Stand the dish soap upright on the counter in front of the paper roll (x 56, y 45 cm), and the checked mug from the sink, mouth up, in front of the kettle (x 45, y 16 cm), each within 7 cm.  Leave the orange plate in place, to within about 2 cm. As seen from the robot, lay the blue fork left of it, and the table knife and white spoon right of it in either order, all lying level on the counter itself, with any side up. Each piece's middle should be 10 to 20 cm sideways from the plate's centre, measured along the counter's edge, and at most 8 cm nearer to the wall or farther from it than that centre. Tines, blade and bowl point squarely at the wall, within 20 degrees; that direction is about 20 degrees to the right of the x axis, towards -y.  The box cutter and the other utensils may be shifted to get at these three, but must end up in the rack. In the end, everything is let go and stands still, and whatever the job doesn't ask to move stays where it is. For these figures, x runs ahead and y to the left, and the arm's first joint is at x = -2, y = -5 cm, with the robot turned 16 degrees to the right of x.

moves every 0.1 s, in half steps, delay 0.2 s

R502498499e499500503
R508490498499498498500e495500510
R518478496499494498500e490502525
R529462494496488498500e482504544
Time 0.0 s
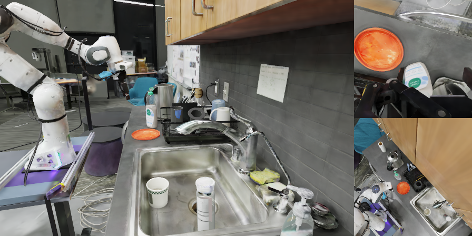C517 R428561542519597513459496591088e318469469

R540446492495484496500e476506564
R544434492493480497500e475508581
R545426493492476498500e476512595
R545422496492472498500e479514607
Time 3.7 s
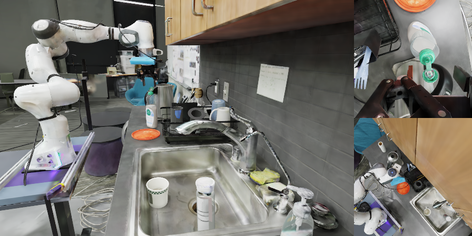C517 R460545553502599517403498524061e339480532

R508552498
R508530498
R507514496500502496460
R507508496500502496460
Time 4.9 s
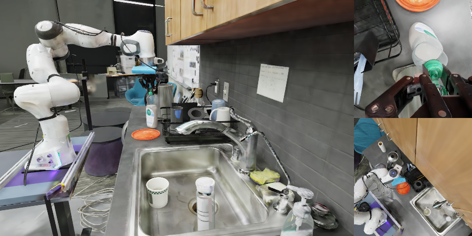C517 R461555554504599517403499525024e339481533

R498508497
R498510497
R497510495
R492486495
R490462495
R488446496
R488430496
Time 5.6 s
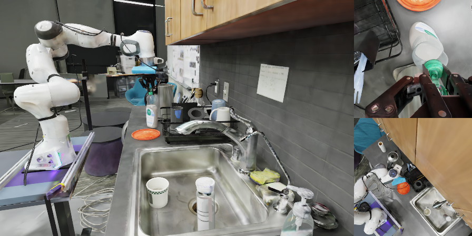C517 R461555554504598517403500525024e339481533

R488434496
R488446496
R489456497
R492462498
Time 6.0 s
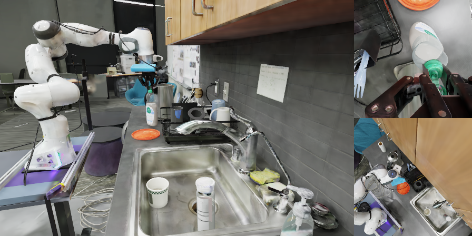C517 R461551553506598518403501525024e338481532

R492462498
R492462498
R493466500
R496476500
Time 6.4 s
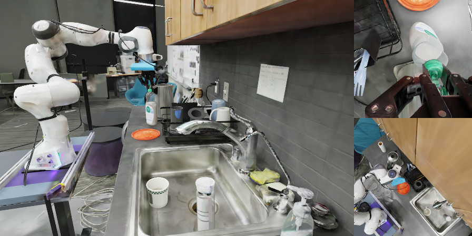C517 R460550553505598517403501524024e337481532

R497490502
hold
R498504501
R500504500
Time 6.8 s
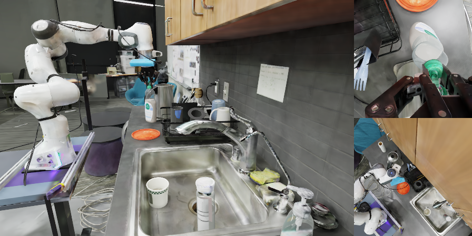C517 R460546553505599516403500524024e337480532

R500504500
R500504500
R500504500
R500504500
R500504500
R500504500
R502504499
R482502516500502500490
R461500533500506500490
R426496564500510500490
R398492586502512499490
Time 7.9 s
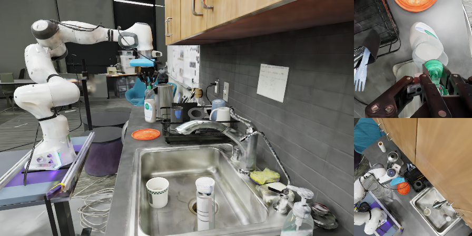C517 R459546554504599516403500525024e336481532

R378488603501516497490
R369486608501518495490
R380486618500524493490
R396486625502528492490
